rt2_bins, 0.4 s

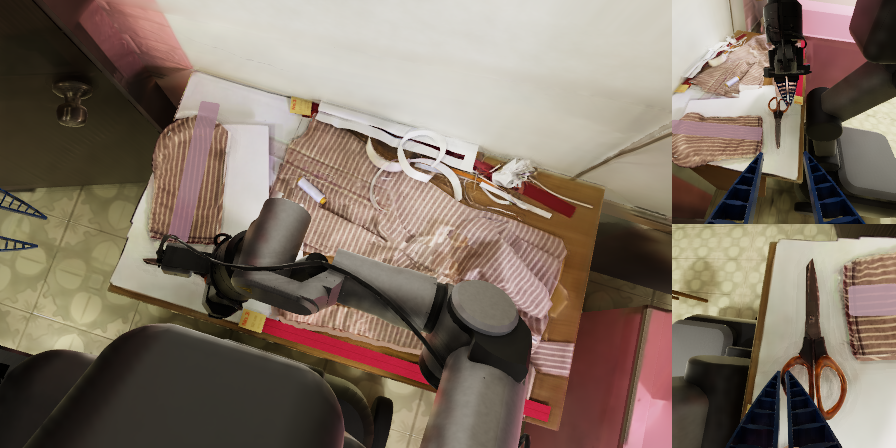R 170 129 61, -24 40 -88, 97 17 -19, 5. L 171 369 217, 7 -89 -46, -98 -15 14, 38. Camera 180 -80 1006, 16 5 -99, 29 -96 0

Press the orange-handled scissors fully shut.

0 128 128 122 128 128 128 255 128 128 128 128 128 128 154
